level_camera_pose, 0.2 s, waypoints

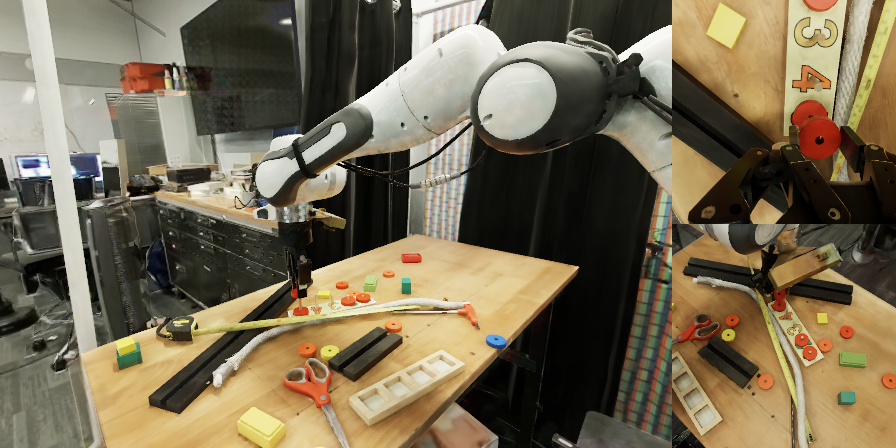R -98 331 727, 1 100 0, 39 -1 -92, 35. Camera 406, -1 24 97, 100 4 0
R475583432501600500539499408035

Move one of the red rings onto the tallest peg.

R475584432501600500539499408016
